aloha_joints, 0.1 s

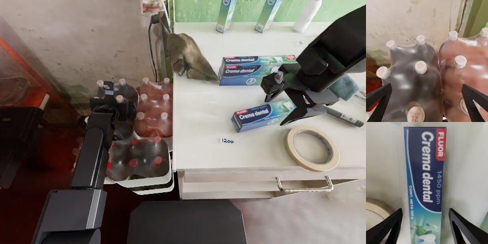R joints -96 55 110 -113 -71 44 56, 432 -200 30, -5 19 -98, 97 25 0, 65. L joints 6 -9 0 86 0 0 -34, 609 272 -172, 84 9 -53, 1 -99 -15, 99. Torso joints 80. Base. Camera 218 25 341, 51 -1 -86, -1 -100 1
[0.103, -0.151, 0.001, 1.495, 0.003, -0.007, -0.598, 0.99, -1.675, 0.952, 1.928, -1.970, -1.239, 0.773, 0.983, 0.65, 0.080, 0.000, 0.000, 0.000]

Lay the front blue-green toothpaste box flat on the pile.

[0.103, -0.151, 0.001, 1.495, 0.003, -0.007, -0.598, 0.99, -1.661, 0.948, 1.926, -1.970, -1.229, 0.769, 0.976, 0.66, 0.080, 0.000, 0.000, 0.000]
